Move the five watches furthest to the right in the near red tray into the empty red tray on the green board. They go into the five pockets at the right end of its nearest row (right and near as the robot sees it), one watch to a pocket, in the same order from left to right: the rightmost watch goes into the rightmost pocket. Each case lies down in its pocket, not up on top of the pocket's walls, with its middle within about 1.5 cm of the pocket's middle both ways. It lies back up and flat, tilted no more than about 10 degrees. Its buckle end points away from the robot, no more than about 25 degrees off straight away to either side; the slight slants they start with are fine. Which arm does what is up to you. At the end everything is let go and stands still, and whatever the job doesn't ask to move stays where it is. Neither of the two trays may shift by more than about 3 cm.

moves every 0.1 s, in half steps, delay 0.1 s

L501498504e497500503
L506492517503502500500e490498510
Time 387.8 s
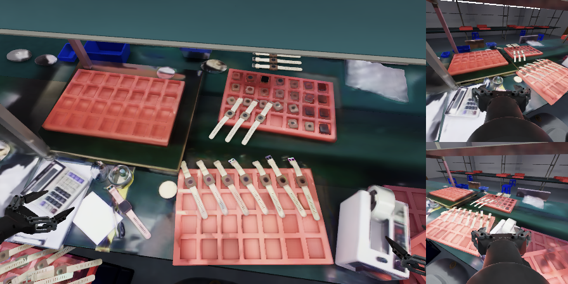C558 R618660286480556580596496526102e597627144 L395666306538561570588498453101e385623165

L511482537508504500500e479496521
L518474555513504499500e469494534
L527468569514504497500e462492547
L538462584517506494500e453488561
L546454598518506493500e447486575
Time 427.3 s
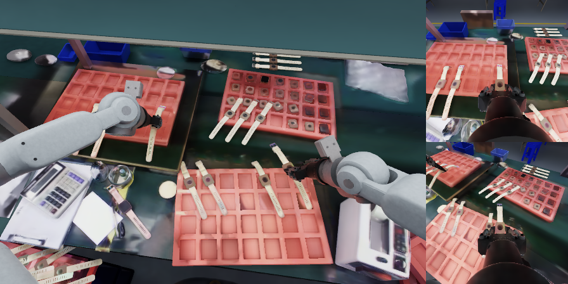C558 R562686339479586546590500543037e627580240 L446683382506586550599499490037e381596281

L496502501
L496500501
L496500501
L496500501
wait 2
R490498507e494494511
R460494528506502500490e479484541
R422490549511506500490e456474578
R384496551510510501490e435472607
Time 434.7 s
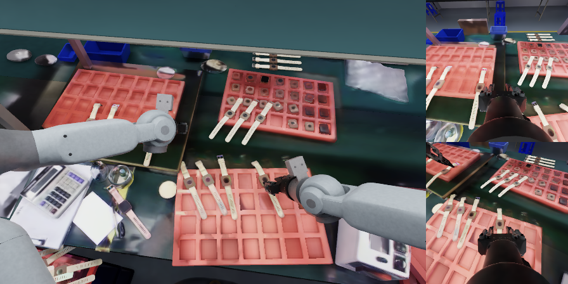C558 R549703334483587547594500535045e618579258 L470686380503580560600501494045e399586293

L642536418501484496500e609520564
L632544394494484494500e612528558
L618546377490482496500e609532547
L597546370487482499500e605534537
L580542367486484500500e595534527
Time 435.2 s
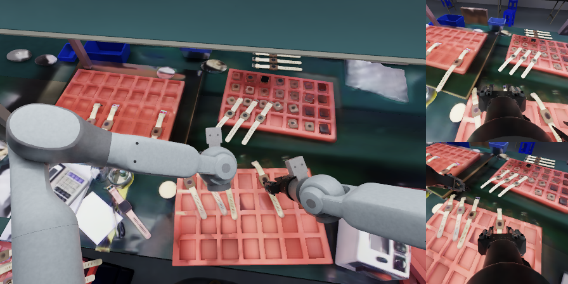C558 R549703334483587547594500535045e618579258 L501696356495582557599498512045e425592308

L558534380487488501500e578528519
L541524405489492500500e558522510
L524514442494494500500e534512506
L510502479e514506503
L504500493
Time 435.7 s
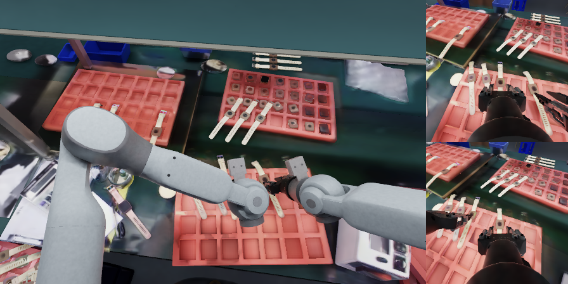C558 R549703334483587547594500535045e618579258 L512703333489586549598500521045e441598312

hold
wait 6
R497510506 L500508508
R496520513 L500518514500502500500
R494528514 L497526520e479550504
R496520510 L496520516e476554504
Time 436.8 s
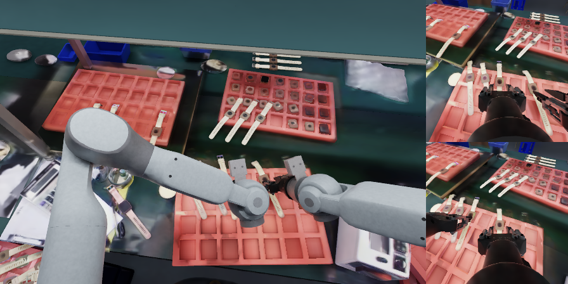C558 R548705335482586547594500535045e617580260 L513705334490586549598500521045e441599312

R494520508 L496520510
R493524510 L501518516499502499500
R494528511499502499500 L497526517
R496520507 L494520514e492528500
R496514507 L497514508e492528500
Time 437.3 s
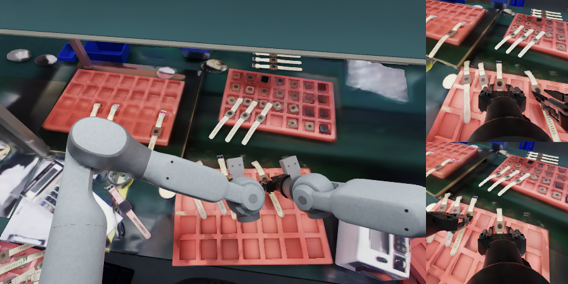C558 R547710338483587547594500534045e614582265 L512710338491587549598499519045e438608312

R497514506 L499514507
R499510504500500500481 L499508507500500500481
R500506500500500500481 L499504504501500501481
R500504500500500500486 L500502503501500501486
R500504500500500500490 L499500501500500500490
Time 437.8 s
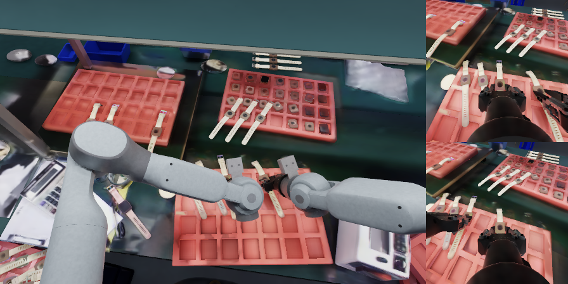C558 R547712340483587547594500534037e613584268 L512713339490587549598500519037e437612312

R501502499500500500490 L499500501500500500490
R500502497500500500490 L499500501500500500490
R500480497 L499464501
R499460499 L496428501
R499446501 L490408510501508499490
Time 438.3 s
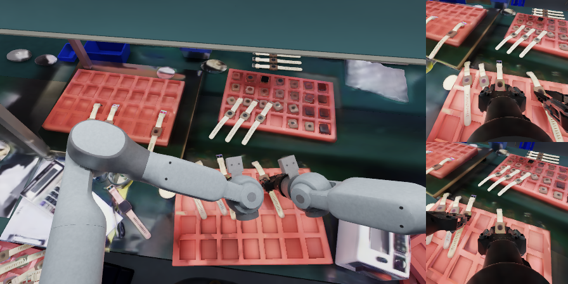C558 R547710339483587547594500534037e614582266 L511708339490587549598500520037e435609312

R499444501 L479414510500514500490
R499444501 L465420513500518500490
R497442500 L462420515500520497490
R497444500 L456424515500522497490
R497444500 L456424518501522499490
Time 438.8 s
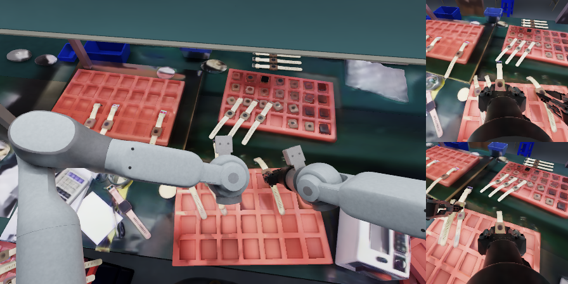C558 R547697339483587547594500534037e615576260 L504687343497587550600500505037e420597307

R497444500 L453428518500522500490
R499442501 L455428520500520500490
R499464501 L473456513501510499490
R499486501 L493484504
L501500496
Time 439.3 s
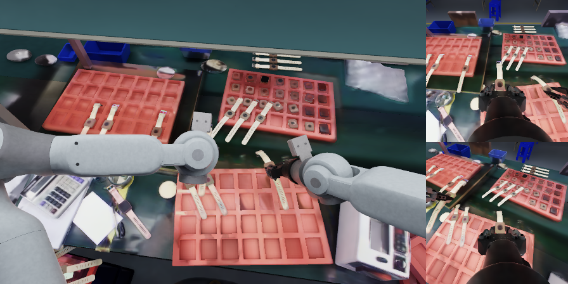C558 R547686340483586547594500534037e617571254 L494673347505586550600500491037e403590298

hold
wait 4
L496500513e494498497
L481502544503502497490e486494489
L453504586508500497490e472488477
L418508616510498499490e460484469
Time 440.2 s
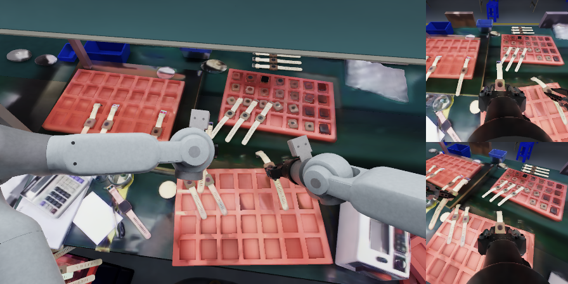C558 R547686339483587547594500534037e617571254 L493673352507585552599499488037e400589296

L387512630508498500490e455484460
L353516630504496501490e451484453
L327522613e451486450
L312526589497494503490e452488449
L310530559493494504490e456494453
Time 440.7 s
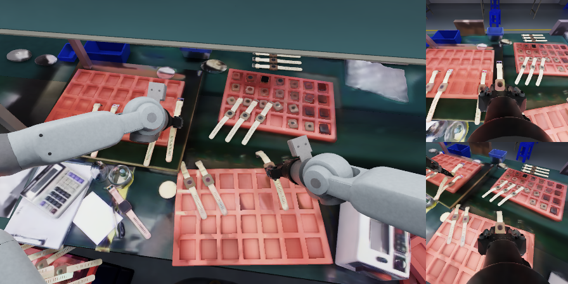C558 R547686339483587547594500534037e617571254 L466676379509583555599498486037e390586287

L330528533492494503490e465496459
L364524517493494501490e473498467
L415514505496496501490e484500482
L463504503e494500494
L493498501
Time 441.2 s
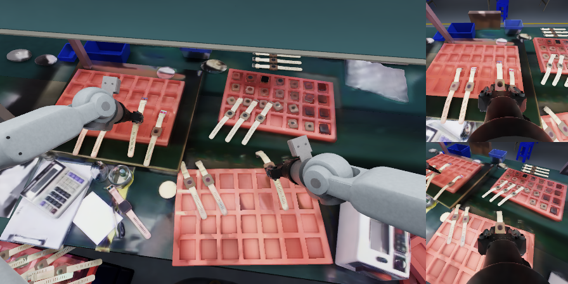C558 R547686339483587547594500534037e616571254 L429683386506586550599500490037e382585277

hold
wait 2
R487502507e490500516
R452508522504504499490e466500554
R404518534506510497490e433508600
R363534518503512500490e409524624
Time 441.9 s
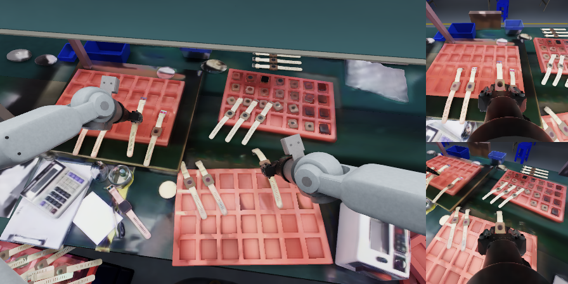C558 R541687343485586549595499530037e612572260 L429683387506586550599500490037e382585277

R347546494499512501490e399540626
R363550470494512503490e406548604
R404536469494508503490e436538566
R458518483e472520528
R490504499
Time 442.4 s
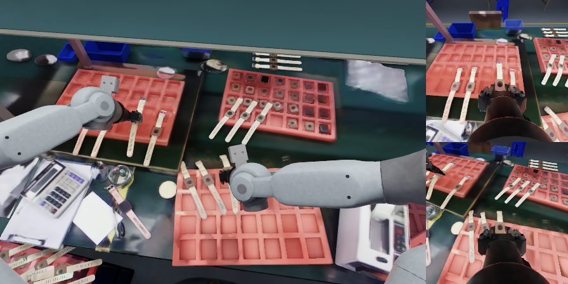C558 R512696339490587549598500521037e593579284 L429683387505586550599500490037e382585277

hold
hold
hold
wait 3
R500512500 L499512499
R499524499 L497522497500502500490
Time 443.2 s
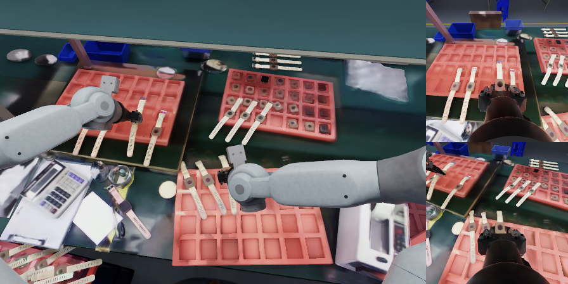C558 R511696339490587549598500520037e592580285 L429683387505586550599500490037e382585277

R501532496 L494530491497504500490
R501526496 L496522493e510486504
R500526497e504526507 L494522497500504500490e513480507
R499528499e503530508 L497524500
R501530499 L494532497499504501490
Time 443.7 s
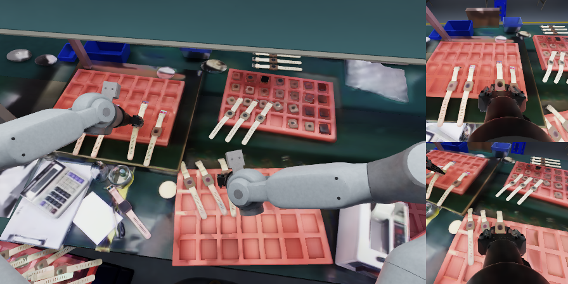C558 R511703339490587549598500521037e591585287 L428689386507586550599499487037e383583278

R504522501 L499524499
R501524499 L499522501
R500528500 L500524500e516490513
R500532500 L500528497500502500490e517488514
R501526499 L499522499
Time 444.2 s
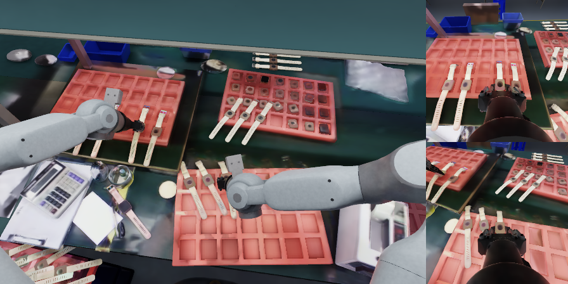C558 R511709339490587549598500520037e591589289 L428695386508587549599499485037e385584280

R500522497 L497520500
R500512500500500500514 L500512500500500500514
R500504500500500500506 L499504499500500500506
R500498500500500500507 L500498500500500500507e508486503
R499496499 L500496500e511482503
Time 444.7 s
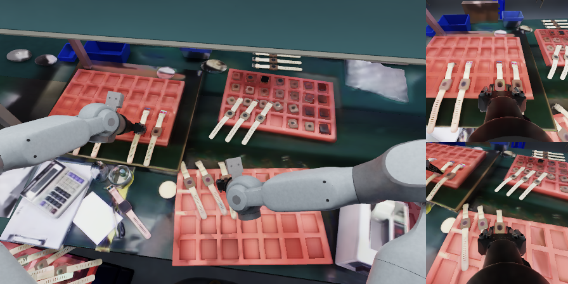C558 R511712339490587549598500520044e590591289 L428698386508586550599499485044e386583281

R517464503 L499474496
R534432506 L497454492
R555424513 L499442484
R565434511 L499448473
R575442513 L497452466e493462465
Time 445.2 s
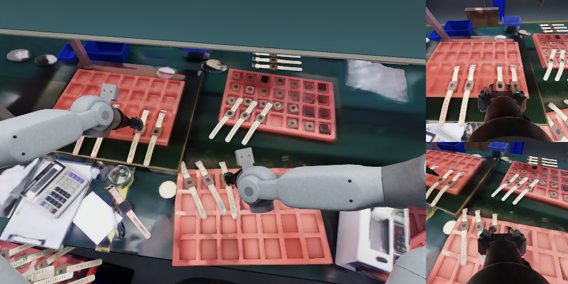C558 R519701341490587549598500520045e598584282 L427688384508586550599500485045e386577277

R576442514 L499454467e499458465
R576444514 L499452467
R576444514 L497454466
R576446514 L497454466
R579444517 L497454466e503460460
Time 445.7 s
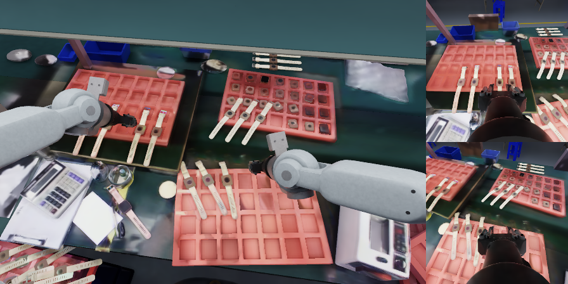C558 R538687344490587549598500521045e612577265 L426674377508586550599500485045e383570268

R549466513 L500474477e509466477
R518488507 L499494490
L500508494
L501504496
L501504496
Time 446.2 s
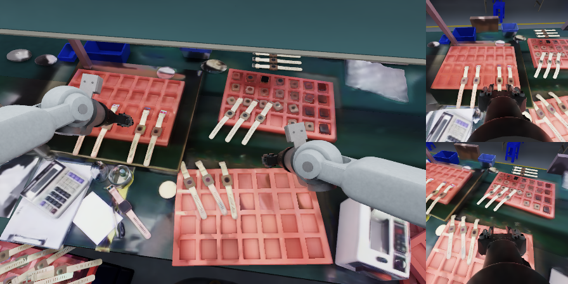C558 R546681346490586549598500520045e617576258 L426669374508586550599500485045e383565263

L501504499
hold
hold
hold
hold
